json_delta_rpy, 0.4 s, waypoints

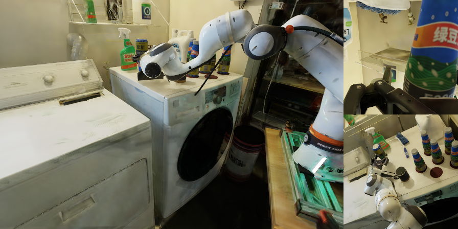R 921 -172 121, 64 -77 0, 77 64 -2, 88. Camera 330 718 308, 35 -80 -49, -91 -42 4

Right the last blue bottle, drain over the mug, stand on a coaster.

{"arm": {"position": {"x": 18.2, "y": -0.6, "z": -3.8}, "rotation": {"roll": 0.2, "pitch": -0.7, "yaw": 0.4}, "grip": 0.95}}
